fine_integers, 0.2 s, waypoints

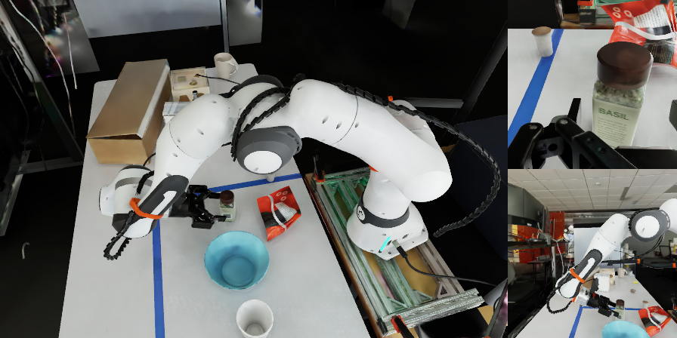R 396 -186 60, -92 1 -38, 1 100 -1, 83. Camera 453 439 919, -16 -65 -74, -97 24 0
39623,-18627,5955,-184,-19614,-32,8305

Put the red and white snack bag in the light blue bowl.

43155,-18781,7079,-228,-19580,-102,8315
